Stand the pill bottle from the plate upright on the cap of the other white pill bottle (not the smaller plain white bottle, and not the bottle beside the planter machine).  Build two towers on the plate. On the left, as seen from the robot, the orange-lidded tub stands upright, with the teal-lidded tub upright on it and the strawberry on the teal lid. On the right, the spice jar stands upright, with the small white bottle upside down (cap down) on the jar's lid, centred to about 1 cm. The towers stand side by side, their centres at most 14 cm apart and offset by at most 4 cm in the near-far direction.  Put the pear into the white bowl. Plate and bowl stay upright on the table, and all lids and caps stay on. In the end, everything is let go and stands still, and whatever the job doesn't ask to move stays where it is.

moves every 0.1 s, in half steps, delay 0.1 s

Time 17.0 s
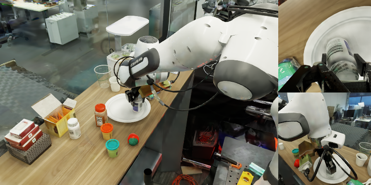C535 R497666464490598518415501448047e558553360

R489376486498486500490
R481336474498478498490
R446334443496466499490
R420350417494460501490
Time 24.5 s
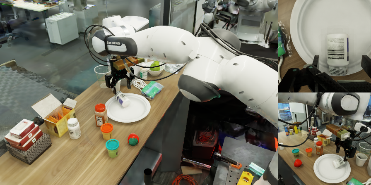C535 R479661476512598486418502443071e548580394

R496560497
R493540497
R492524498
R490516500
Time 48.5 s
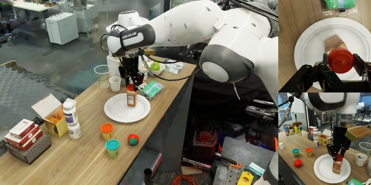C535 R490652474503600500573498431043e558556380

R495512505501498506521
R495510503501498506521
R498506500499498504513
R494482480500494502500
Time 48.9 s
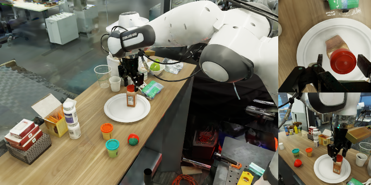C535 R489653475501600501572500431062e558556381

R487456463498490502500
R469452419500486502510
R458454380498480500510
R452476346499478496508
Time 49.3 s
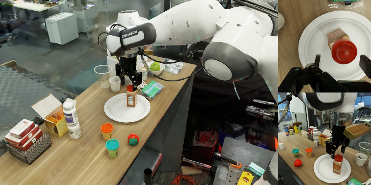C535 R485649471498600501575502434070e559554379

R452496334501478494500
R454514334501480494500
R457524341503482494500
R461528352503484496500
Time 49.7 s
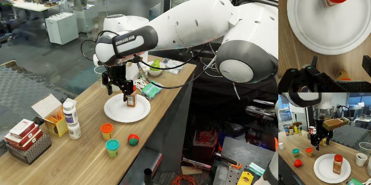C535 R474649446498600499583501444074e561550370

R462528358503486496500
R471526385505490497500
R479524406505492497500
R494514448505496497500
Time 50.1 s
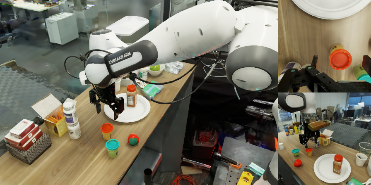C535 R466654424498600499588501452074e561550362

R506504481
R512496502505502495500
R515494509505504495500
R515494509505504497500
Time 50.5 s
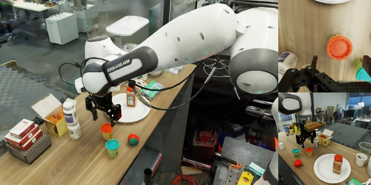C535 R464656419498600499589501454074e561550360

R513494507
R509494504
R506494501
hold
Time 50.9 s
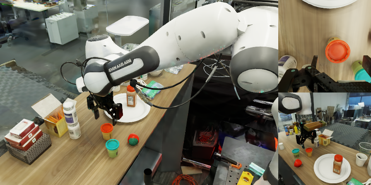C535 R465656420499600500588501453074e562549360

hold
R499502496
hold
hold
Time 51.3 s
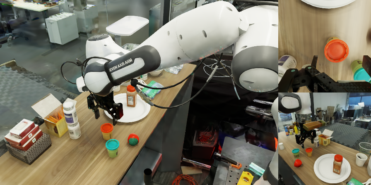C535 R466655419499600501588501453074e562549360

hold
R499502504
R499502504
hold
hold
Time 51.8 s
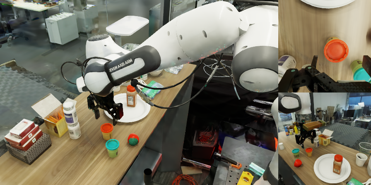C535 R466655419499600501588501453074e562549360

hold
R498524502
R498548502
R496562499
R494570497
R491560496
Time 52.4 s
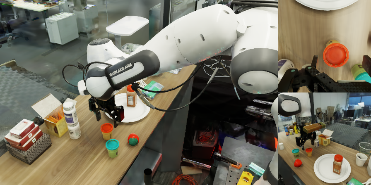C535 R467660420500600502588501452074e561550359

R488548500
R488530500
R487518502493498503500
R488510500493498503500
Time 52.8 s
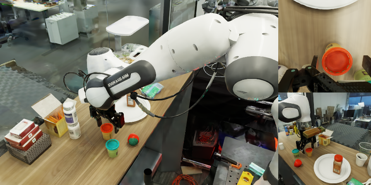C535 R467666420501600503588501452074e559552359

R488508500493496503500
R488508500493496503460
R486508499493496503460
R488506500495498503460
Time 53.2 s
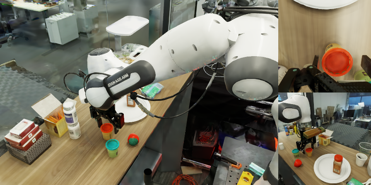C535 R467666419500600502588501452066e559552359

R489504502498498502460
R494502501500498500460
R496504499500500498460
R504476513500500498460
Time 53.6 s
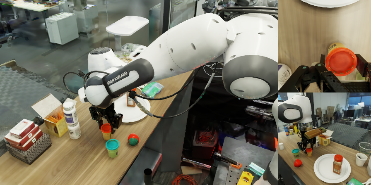C535 R466667420499600501588501453051e558553360

R511448529
R530418567
R548394601
R567390629
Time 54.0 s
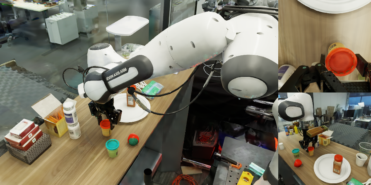C535 R465662425498600502588502453051e558552362

R577396641
R577440631
R570482615
R553528575
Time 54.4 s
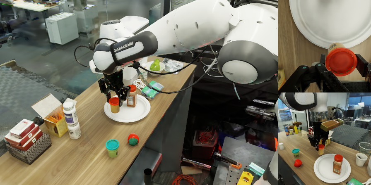C535 R474651447497600501588503452051e561550370

R533560539
R513554509
R498536498
R494512497
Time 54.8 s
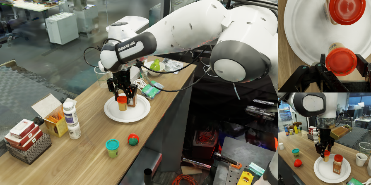C535 R480658455500600500588500453051e559553374

R494494499
R498486502
R500486502
R502488500
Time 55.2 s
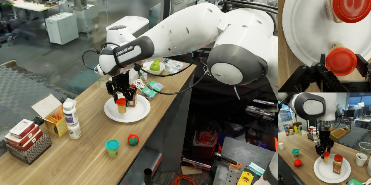C535 R479660455500600500588500453051e558554374

R504490499
R505492497
R505494497
R505496495
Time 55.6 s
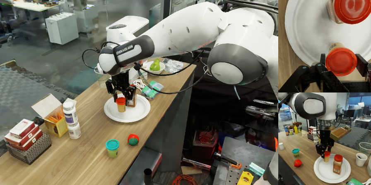C535 R478659455500600501588501453051e558554374

R505498493
R505502493
R505502493
R505502495
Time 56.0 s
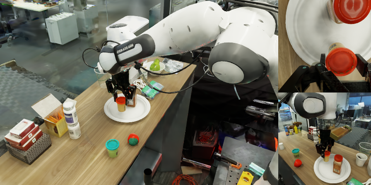C535 R479658455499600501588501453051e559553374

R505502497
hold
hold
hold
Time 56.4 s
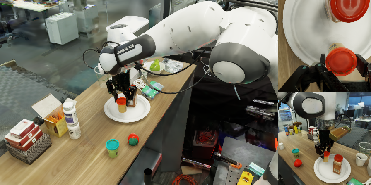C535 R479659454500600500588500453051e559553374

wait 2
R498518502
R498536500
R498546500
R494552499
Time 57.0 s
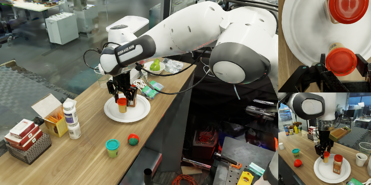C535 R480660454500600501588501453051e559553374

R491548502
R489544504
R489532506
R489524506
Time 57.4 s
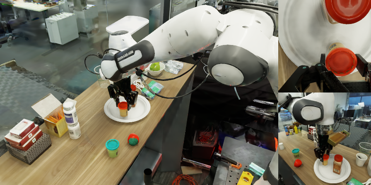C535 R481664454500600501588500452051e558554373

R489518506
R489516506
R489516506498498502520
R489516506498498502520
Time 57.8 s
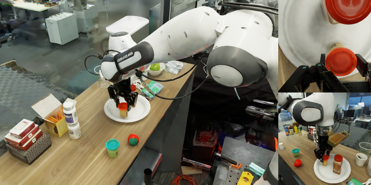C535 R480665454500600501588500452051e557555373

R490514508500498502520
R492510509500498502512
R492482498500494500500
R492454486500492500500
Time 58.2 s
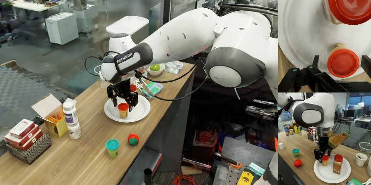C535 R480667454499600501588501452070e557555374

R490440437500486500500
R493432389498480498500
R500436343497478495500
R509446316497480495500
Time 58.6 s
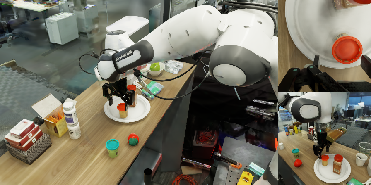C535 R474661448497600502591504459070e559553371

R518458310497484493500
R526468313497486493500
R528476324499486496500
R526482332501486496500
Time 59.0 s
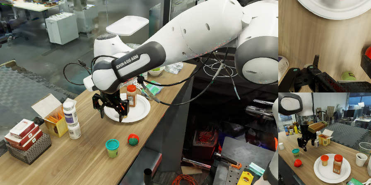C535 R470656421498600500595502470070e565546362

R526492363500488498500
R525502389500490498500
R527504434
R528500469
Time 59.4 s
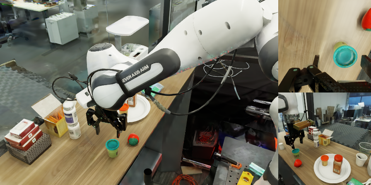C535 R470656400499600500598501478070e570542357

R528496491
R527492497
R525490497
R525490497
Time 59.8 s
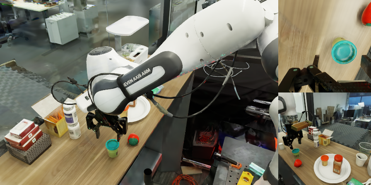C535 R470657398499600500598501479070e571542356

R522490494
R516492493
R509496494
R505500497
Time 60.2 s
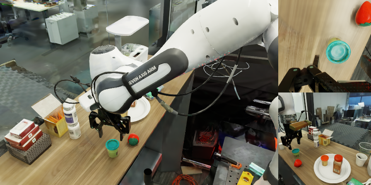C535 R473656397500600500597500478070e574540357

hold
R497502506
R497502506
R495502505
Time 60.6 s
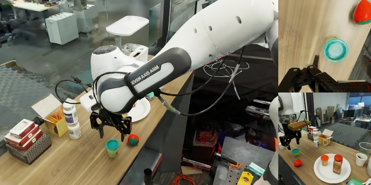C535 R474655397499600500597500477070e575539357

R495502505
R495502503
R495502503
R495502503
R495502503
R495526503
R494548501
R494560499
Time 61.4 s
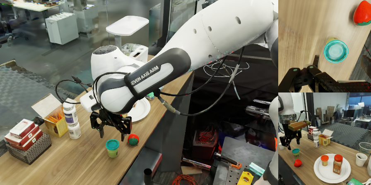C535 R474656397500600500597501477070e574540357

R495566495
R497558493
R497546493
R499528494493498503500
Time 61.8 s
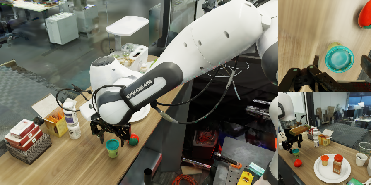C535 R473664398501600503597500476070e570543355

R499514494493498503500
R499506494493498505500
R499504494491498504500
R500504492491498504460
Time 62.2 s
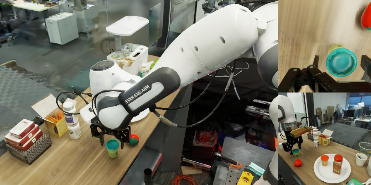C535 R473666398501600504597500476070e568544354

R502506492491498502460
R503504494493498503460
R503500494496498501460
R503500494498500502460
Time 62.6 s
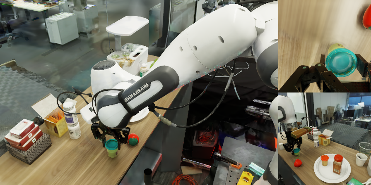C535 R473667398500600502597501477051e568544355

R503500494498500502460
R505472505498500500460
R505444515
R509418557
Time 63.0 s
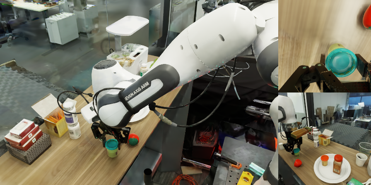C535 R473666398499600501597501477051e569544356

R518398597
R525398637
R529406658
R529424666501500494490
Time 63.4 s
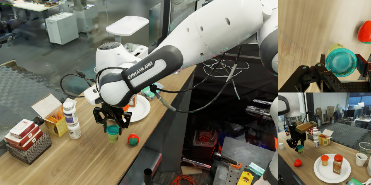C535 R474656410497600499597503477051e572541361

R525438666503498493490
R522454663503498493490
R518466662504498491490
R510486640504498491490
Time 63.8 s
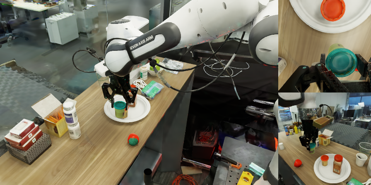C535 R479647435495600499597505477051e573541369

R502504618504498491490
R492510572504498491490
R485510534502498490490
R482504509502498490490
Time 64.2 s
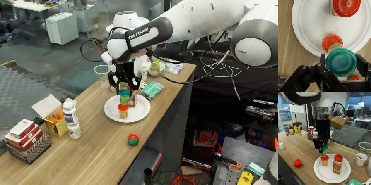C535 R482646452495600500597504477051e569544374

R482498499502500492490
R486494499500500492490
R491492502500500492490
R493494505501502494490
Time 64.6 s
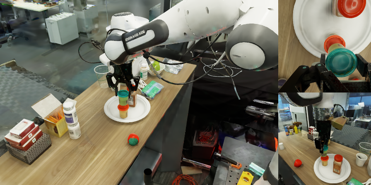C535 R481647452497600500598503478051e567546374

R497496507
R500500508
R503500505
hold
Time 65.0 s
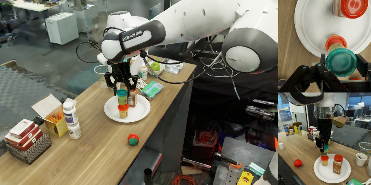C535 R480646453499600500598501478051e565547374

hold
R501498496
R501498494
R501498494
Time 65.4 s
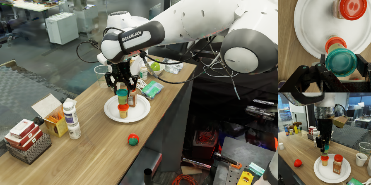C535 R480647453499600501597501477051e565548374

R501498496
R503500496
hold
hold
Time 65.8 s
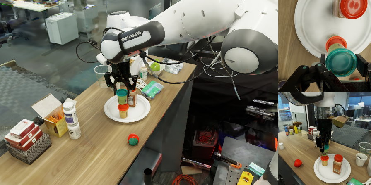C535 R480646453500600501597501477051e565548374

hold
R502512498
R502524500
R500530502
R495534503
R493532505
R489528506
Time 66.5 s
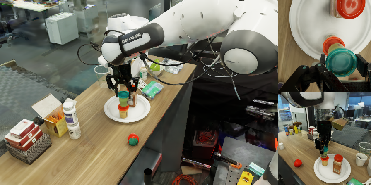C535 R481649452501600500597499476051e564548374

R489524506
R487520506501496504490
R487516506501496504490
R487514506501496504490
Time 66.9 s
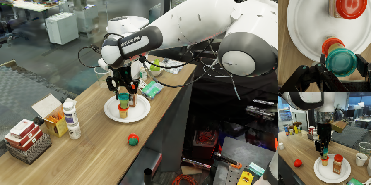C535 R482651452502600500597498476051e563549374

R486512508503496507490
R486510508503496507490
R486510508503496507520
R491510504501496504520
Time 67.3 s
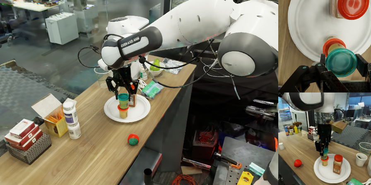C535 R481652453501600500597499476051e563549374

R495506505500496502520
R497504506500498502513
R503474496500496500500
R505442487500494500500
